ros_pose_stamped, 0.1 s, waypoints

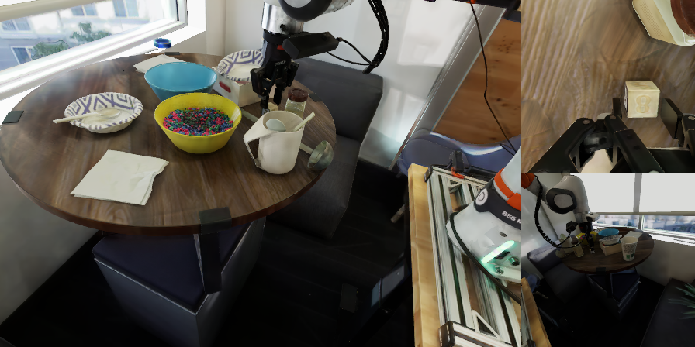R 542 -81 39, 0 0 -100, 42 91 0, 45. Camera 352 534 364, 22 -71 -66, -92 -38 10
pose: {position: {x: 0.5424, y: -0.0807, z: 0.0386}, orientation: {x: 0.215, y: 0.977, z: 0.001, w: 0.002}}
gripper: {position: 0.0449}

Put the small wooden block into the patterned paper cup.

pose: {position: {x: 0.5419, y: -0.0776, z: 0.0365}, orientation: {x: 0.213, y: 0.977, z: 0.002, w: 0.001}}
gripper: {position: 0.0054}
